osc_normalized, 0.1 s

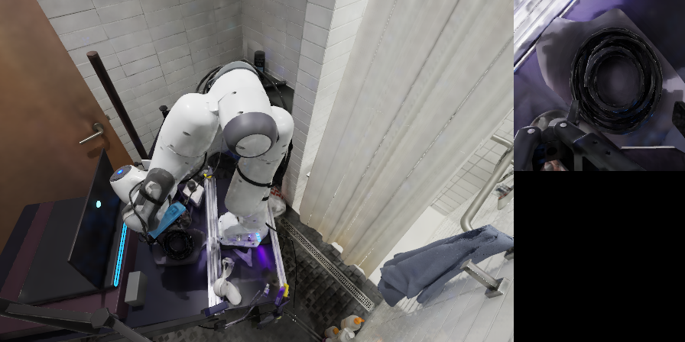R 322 33 106, -16 16 -97, 73 69 -1, 88. Camera 53 470 986, -9 -62 -78, -99 15 0

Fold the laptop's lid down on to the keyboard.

[-0.003, -0.001, -0.002, 0.000, 0.000, 0.000, -1.00]
